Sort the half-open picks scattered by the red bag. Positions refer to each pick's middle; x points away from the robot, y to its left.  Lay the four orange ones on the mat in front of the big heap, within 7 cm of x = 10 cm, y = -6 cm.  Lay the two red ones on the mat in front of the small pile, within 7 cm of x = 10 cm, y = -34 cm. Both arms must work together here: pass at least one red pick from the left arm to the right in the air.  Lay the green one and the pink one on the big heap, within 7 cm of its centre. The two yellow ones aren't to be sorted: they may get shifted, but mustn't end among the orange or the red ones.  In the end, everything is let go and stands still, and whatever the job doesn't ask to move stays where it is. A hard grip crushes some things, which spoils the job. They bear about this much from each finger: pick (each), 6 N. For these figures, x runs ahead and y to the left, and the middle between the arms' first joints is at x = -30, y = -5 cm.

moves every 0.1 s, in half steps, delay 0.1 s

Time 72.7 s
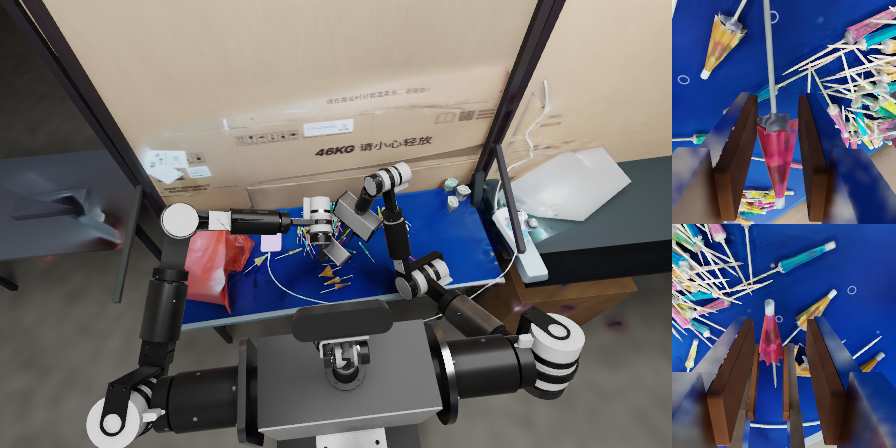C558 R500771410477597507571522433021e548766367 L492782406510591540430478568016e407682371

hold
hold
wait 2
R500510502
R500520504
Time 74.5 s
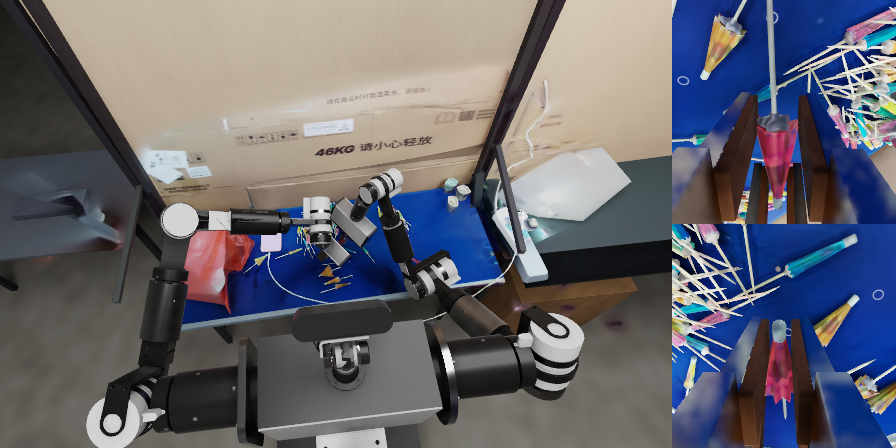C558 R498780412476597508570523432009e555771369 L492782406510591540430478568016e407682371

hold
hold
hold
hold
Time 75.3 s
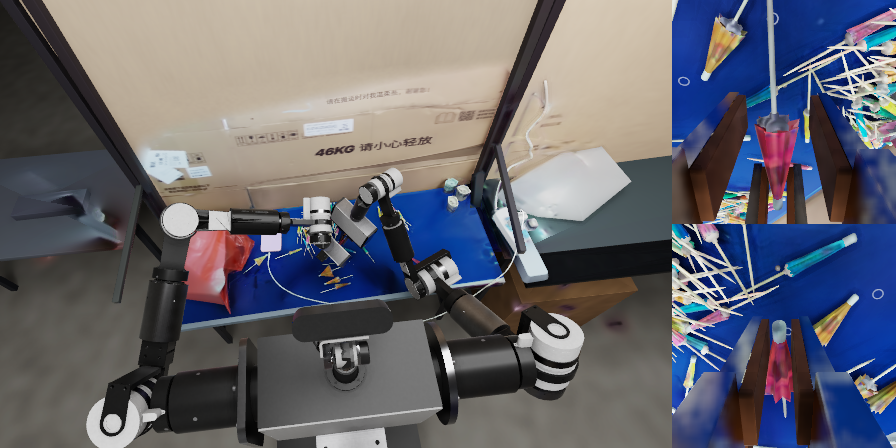C558 R498780412476597508570523432009e555771369 L492782406510591540430478568026e406682371

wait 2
L497492492
L492482485
L475478469
Re515498514 L461480454
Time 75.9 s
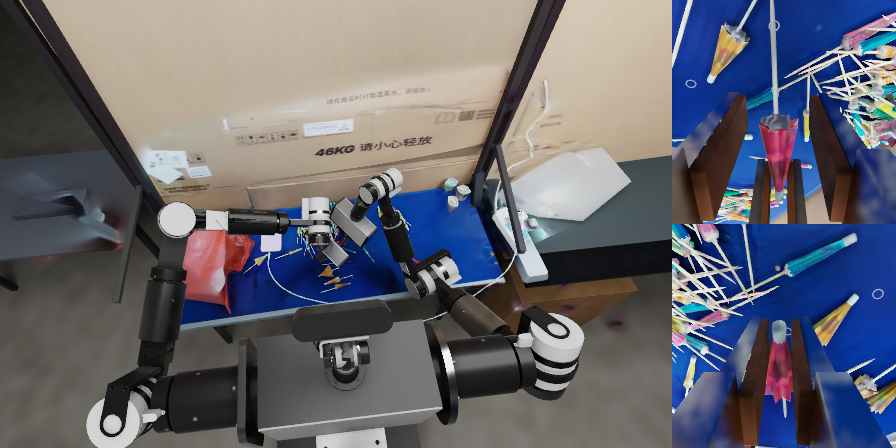C558 R498780412476597508570523432009e555771370 L490780403510591540430478568026e405680371

Re516498516 L468486464
L478494478
L489498489
hold
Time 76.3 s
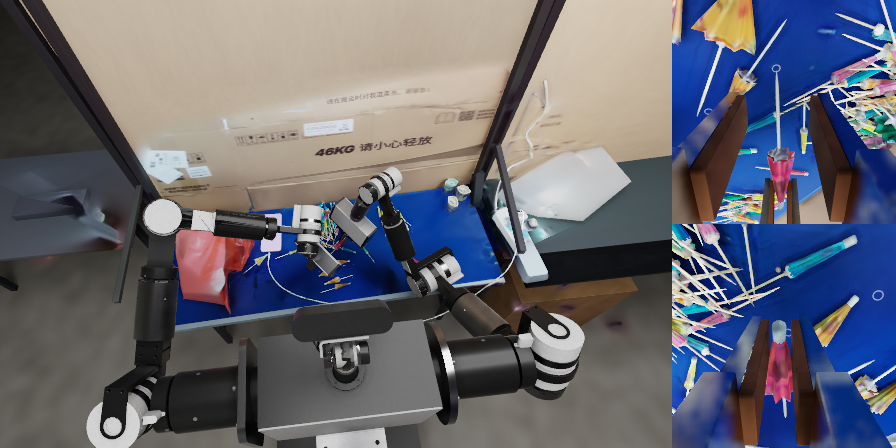C558 R498780412476597508570523432009e557771371 L484778397510591540430478568026e400675369

hold
hold
hold
hold
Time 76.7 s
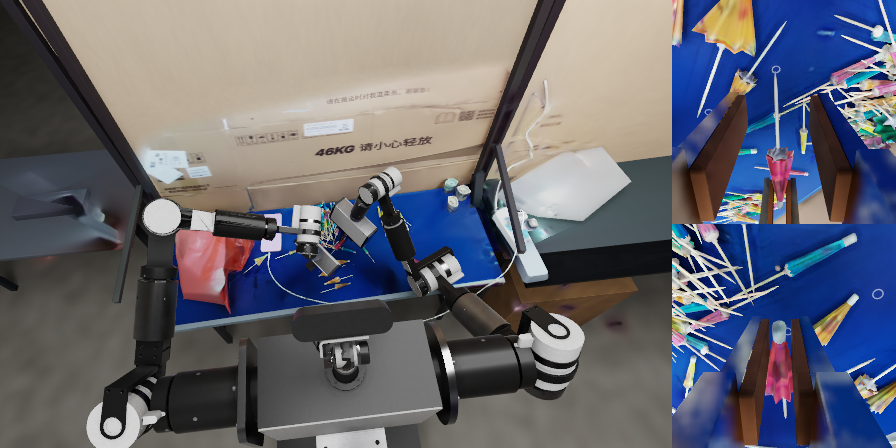C558 R498780412476597508570523432009e558771371 L484778396510591540430478568026e400675369

hold
R514500503500490498500
R527498507498478496500
R549494511497452492500
R567492515495428489500
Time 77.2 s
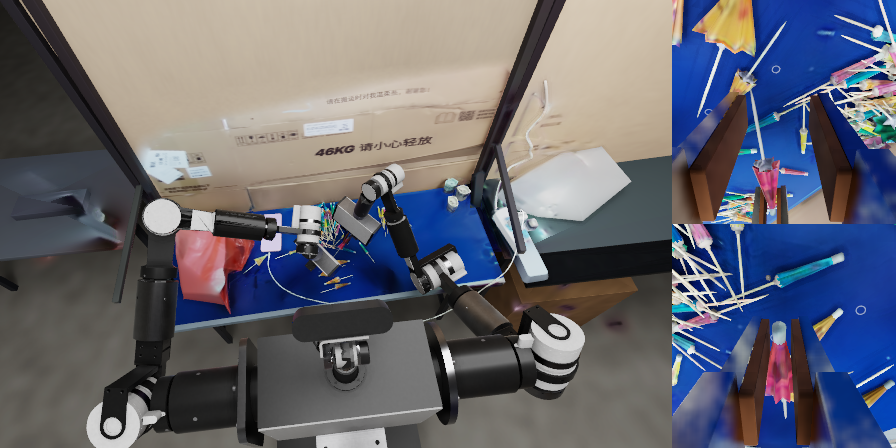C558 R502780412478597504580520443009e561770375 L484778396510591540430478568026e400675369

R569492517493422487500
R563494515496420485500
R561496509496418485500
R564496505493420487500
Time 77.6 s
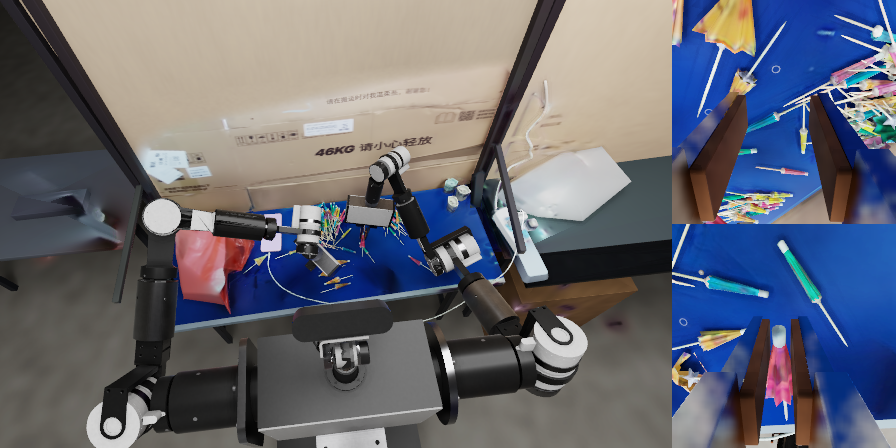C558 R516779415490599489600510500008e570762385 L484778396510591540430478568026e400675369

R566498499493420487500e507488509
R565500491495418487500
R573506472495432489500
R585512455497446490500
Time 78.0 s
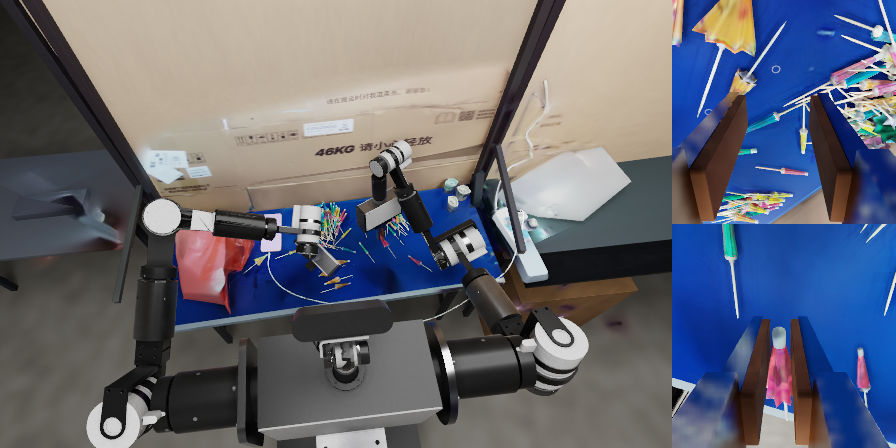C558 R531778413509598484581502558008e575761387 L484778396510591540430478568026e400675369

R584532445499470494500
R581548438
R553568457
R526582479
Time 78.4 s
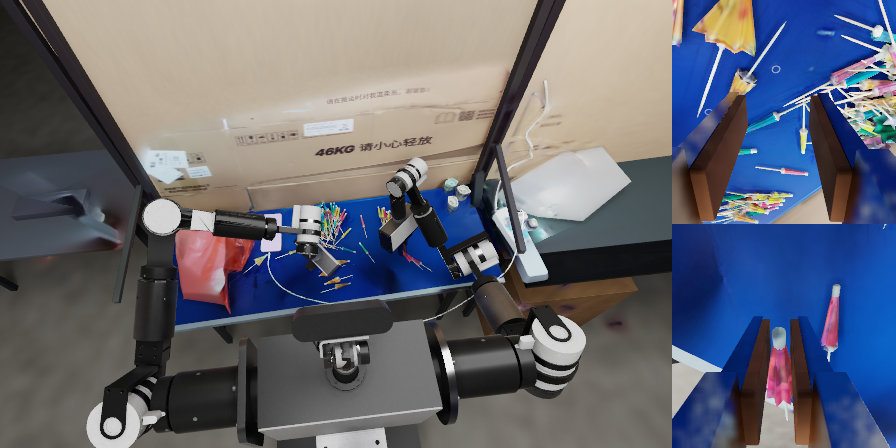C558 R548786402515598485569500572008e586772384 L484778396510591540430478568026e400675369

R513562489
R504540496e506528479
R500526500e500518484
R498520498
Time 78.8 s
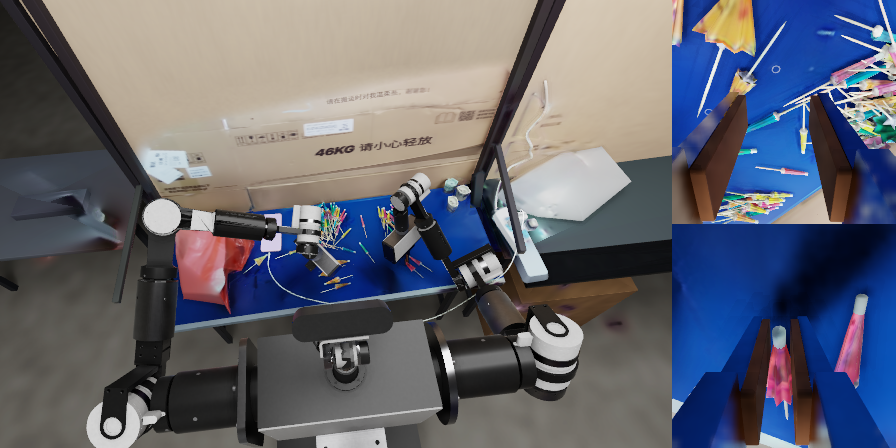C558 R550798400515598485569500572008e591781379 L484778396510591540430478568026e400675369

R500510498
hold
hold
hold
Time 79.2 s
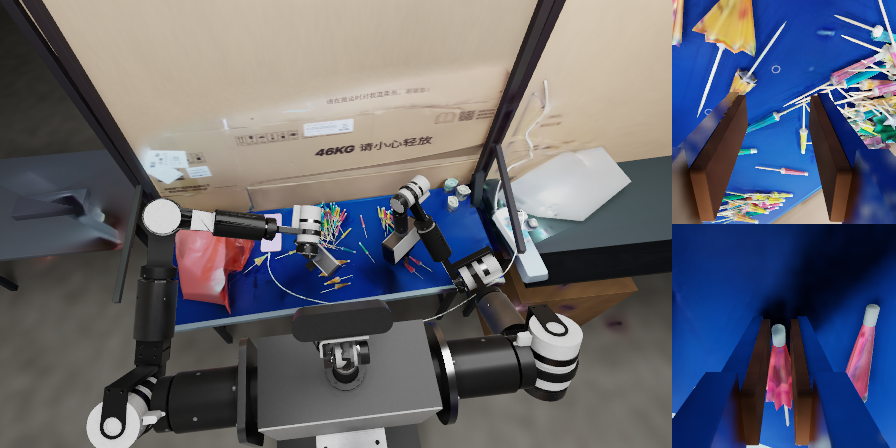C558 R550800400515598485569500572008e591783378 L484778396510591540430478568026e400675369

R500500500500500500511
R500500500500500500511
hold
hold
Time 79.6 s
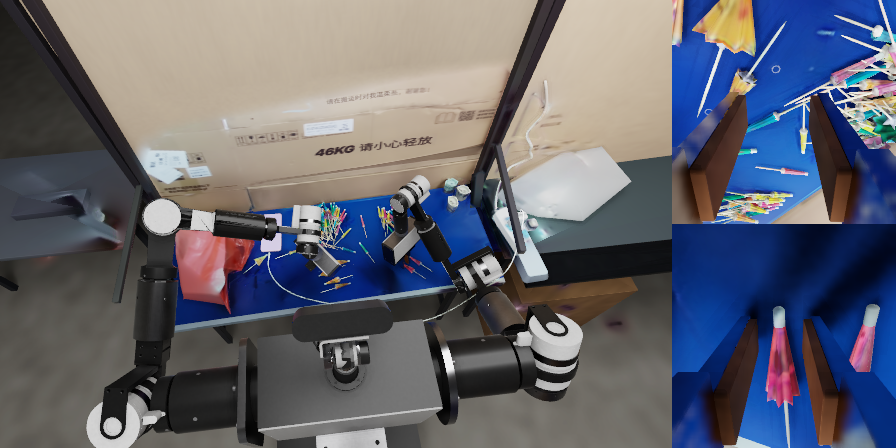C558 R550800400515598485569500572019e591782378 L484778396510591540430478568026e400675369

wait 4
R500486500
R500474500
R500450502
R500428502
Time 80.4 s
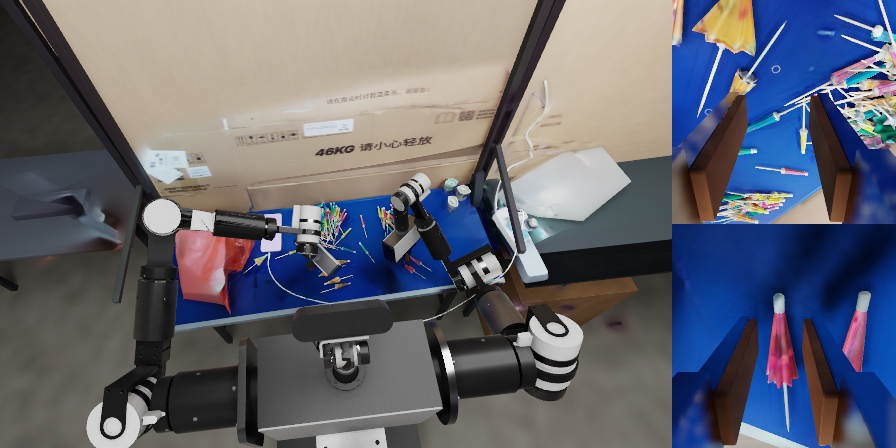C558 R551795400515598485569500572019e590780380 L484778396510591540430478568026e400675369

R498442502
R498462502
R498482500
R498496500
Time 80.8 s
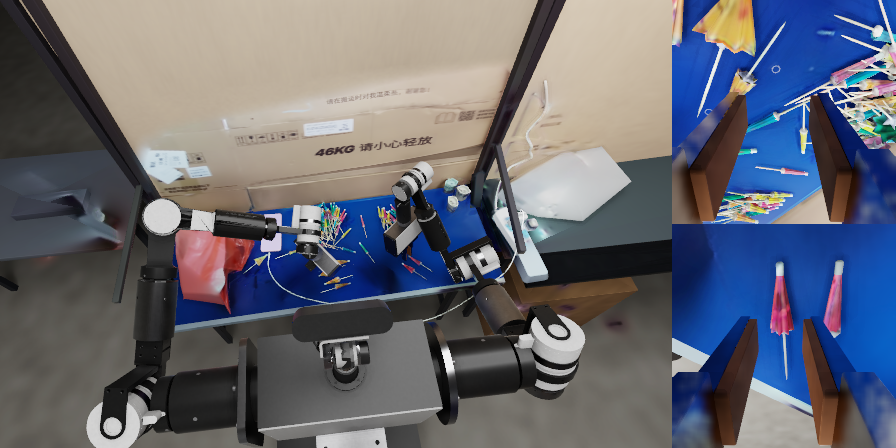C558 R550785400515598485569500572019e587774383 L484778396510591540430478568026e400675369

hold
hold
hold
hold
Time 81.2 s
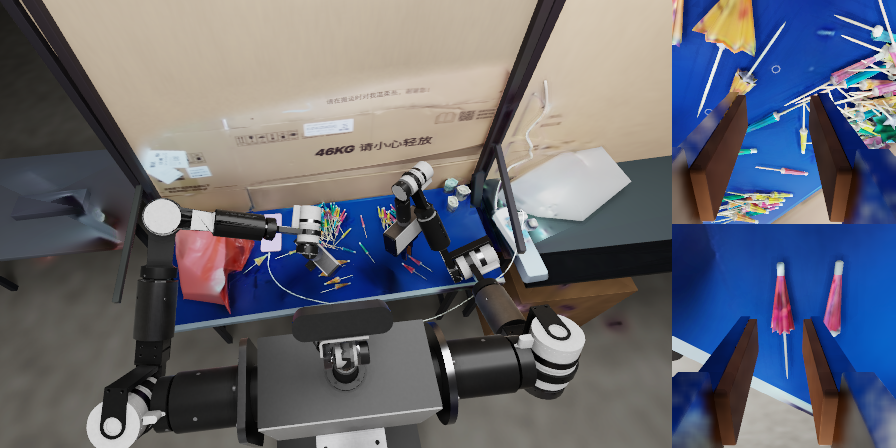C558 R550785400515598485569500572019e587774384 L484778396510591540430478568026e400675369

hold
hold
hold
hold
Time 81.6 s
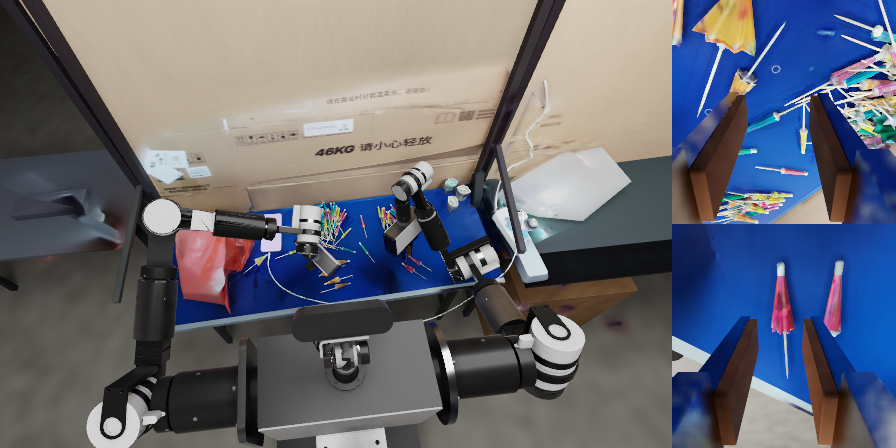C558 R550785400515598485569500572019e587774384 L484778396510591540430478568026e400675369

hold
hold
hold
hold
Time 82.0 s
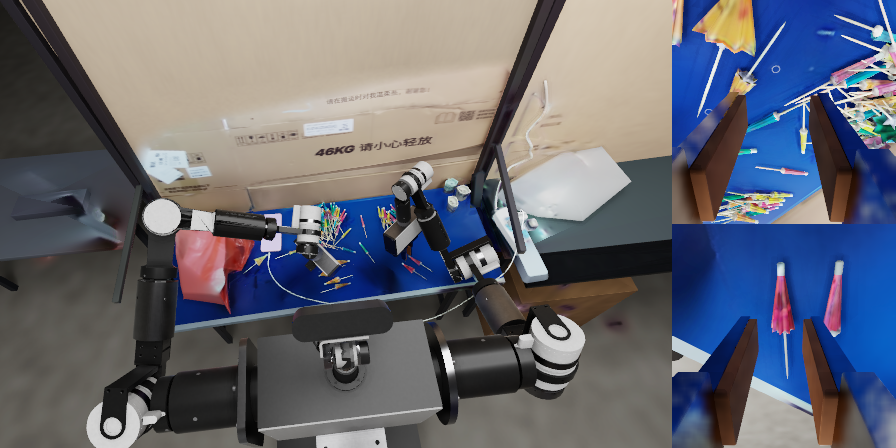C558 R550785400515598485569500572019e587774384 L484778396510591540430478568026e400675369

done
